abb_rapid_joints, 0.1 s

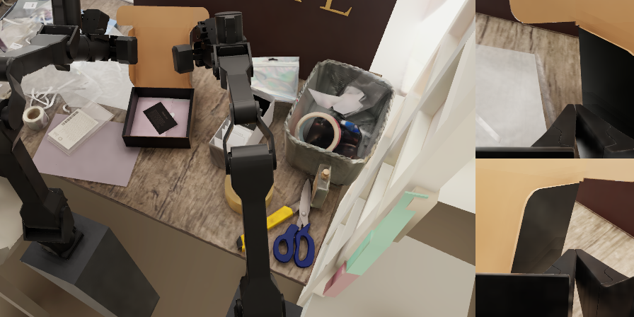R joints 28 137 112 -7 -24 0, 537 144 125, 48 73 -48, 74 -64 -21, 0. L joints 19 101 66 -8 24 1, 466 318 127, 77 -16 -62, 0 -97 26, 0. Camera -137 -240 882, 47 19 -86, 38 -92 0
T_ROB_R: MoveAbsJ [28.5,137.2,112.1,-7.2,-23.9,-0.1], vmax, fine, tool0;
T_ROB_R: g_MoveTo 0.0;
T_ROB_L: MoveAbsJ [19.0,100.5,65.7,-7.8,23.9,1.2], vmax, fine, tool0;
T_ROB_L: g_MoveTo 0.0;

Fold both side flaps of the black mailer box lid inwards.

T_ROB_R: MoveAbsJ [28.6,140.8,118.2,-10.3,-23.7,-0.3], vmax, fine, tool0;
T_ROB_L: MoveAbsJ [18.8,103.3,68.3,-8.1,23.6,1.5], vmax, fine, tool0;
